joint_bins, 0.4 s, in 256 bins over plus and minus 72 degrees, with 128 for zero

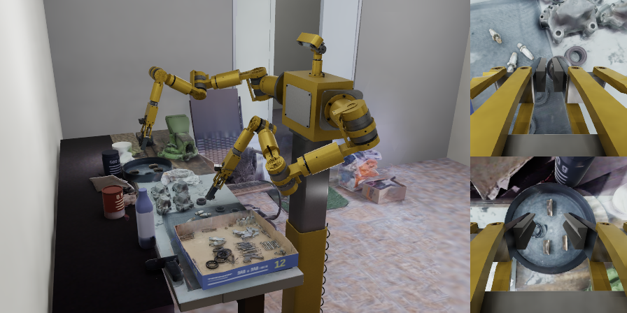R joints -19 46 61 -59 44 101 9, 667 -471 156, 31 0 -95, 1 -100 0, 43. L joints 27 99 -14 -85 -30 102 -80, 457 33 65, 49 -13 -86, -25 -97 0, 8. Camera 936 1678 869, -32 -88 -34, -94 34 0

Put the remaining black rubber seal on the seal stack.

128 128 128 128 128 128 128 123 121 136 136 155 121 109 130 8
